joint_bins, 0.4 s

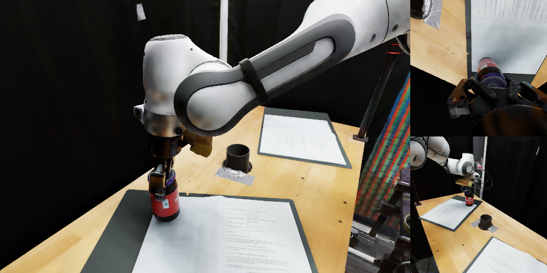R joints 24 59 10 -59 -9 124 -2, 697 414 97, 10 8 -99, -57 82 1, 72. Camera 358 661 474, 55 -67 -50, -77 -63 -1

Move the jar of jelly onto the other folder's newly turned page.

128 130 128 131 128 125 128 255
